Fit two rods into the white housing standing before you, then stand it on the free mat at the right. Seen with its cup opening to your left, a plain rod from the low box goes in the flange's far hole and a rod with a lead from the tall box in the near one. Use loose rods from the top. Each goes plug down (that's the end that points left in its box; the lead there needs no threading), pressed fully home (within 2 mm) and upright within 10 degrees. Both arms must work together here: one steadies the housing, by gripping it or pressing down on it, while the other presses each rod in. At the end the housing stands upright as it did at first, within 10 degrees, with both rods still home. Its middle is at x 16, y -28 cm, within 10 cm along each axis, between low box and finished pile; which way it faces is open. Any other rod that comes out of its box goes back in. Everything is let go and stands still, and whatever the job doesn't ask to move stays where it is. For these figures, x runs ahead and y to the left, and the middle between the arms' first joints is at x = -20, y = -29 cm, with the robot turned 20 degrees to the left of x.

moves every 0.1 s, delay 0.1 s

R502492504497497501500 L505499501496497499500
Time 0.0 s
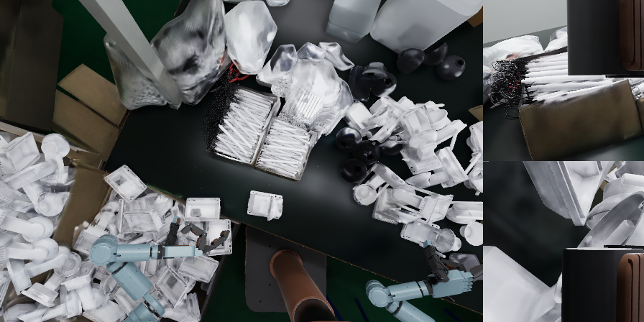C586 R671724191504562578400503502145e664721114 L460724216502538593600498499147e430710152

R505483506495495502500 L509497504493493498500
R507470513491489504500 L517494508488489495495
R507461519486484506500e527495488 L523493509484485493495e508505497
R502463524485479507494e525494491 L526492510482483492500e509505497
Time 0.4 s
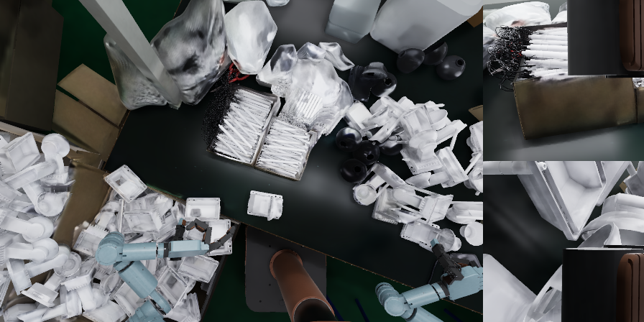C586 R672716196492572568401499489144e671720113 L466723217493554584599494512143e434712153

R497470527485477507494 L525495508478483492500
R489482530486475506500 L523493511478483490494
R484491532486474505500 L521493511479484490494
R481501530486474503500 L520493510478484490495
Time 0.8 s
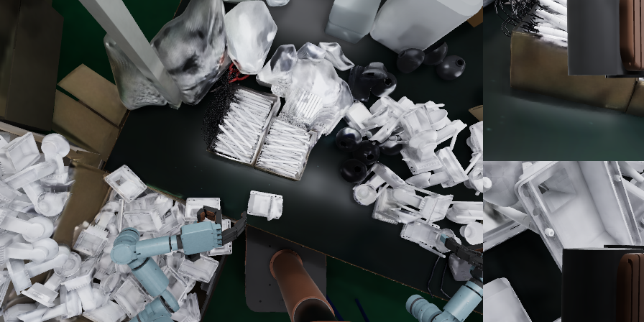C586 R669707208465585540411483457138e681718114 L477720220484581557591491540137e441714154

R477504529487474503500 L519493510478484490500
R475507524486474501493 L522494511478483490500
R473506521487474501494 L525494511478482491500
R470505512486474499500 L530494510480481492494
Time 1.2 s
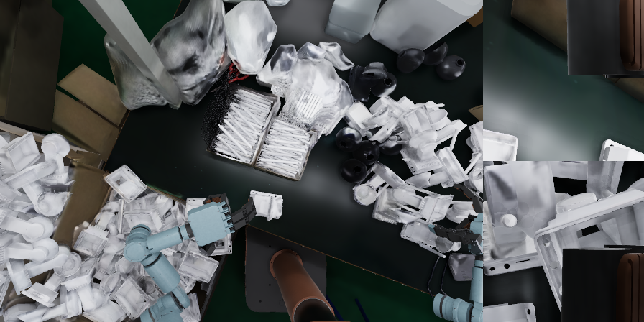C586 R658711220452588503436467431133e690714127 L487718223487597519577498564132e450716156

R469501504485475497500 L534495509482479492494
R466496493483477495495 L537498505485476491500
R463493484481478493495 L538501502487475490500
R460492473480480493495 L534506496491475487493
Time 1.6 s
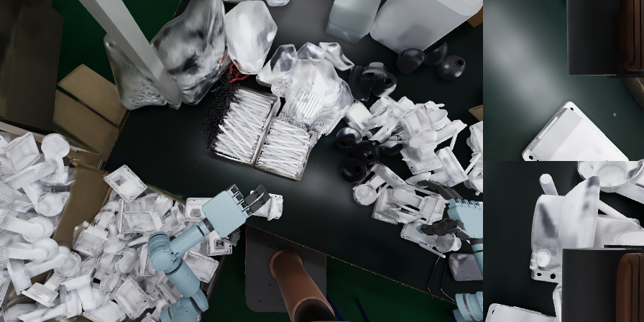C586 R645713219463585463460449423128e694707147 L502716225500599489552509585125e465720150

R461492465479482491500 L531510492494474486493
R466495462481485491500 L525514488495476485500
R471499463483488491500 L520515487498479484500
R480502472487492493500e467493519 L513513489498485488500
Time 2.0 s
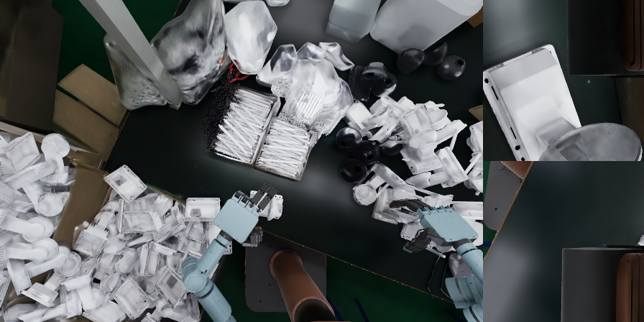C586 R630710207482574435471433432123e684699169 L514719223523596485525509596117e488721130

R488501482492495496500e477497510 L508510491498490491500
R495501490496497498500 L502506497500495496500
R499500497 L499504498e496501493
L498502500e494503497
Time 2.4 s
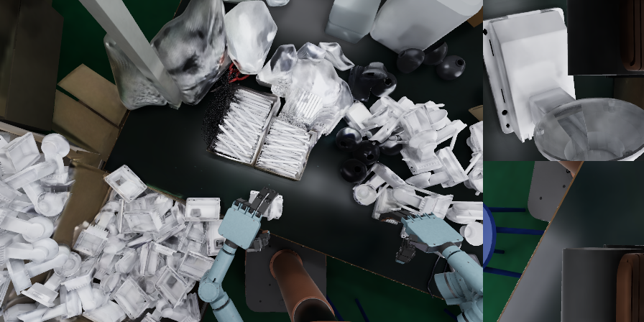C586 R624712198493564423472425440123e674697174 L519722219539591488511508599118e499715115

L498503501
L498502501
L497501501
L498501500
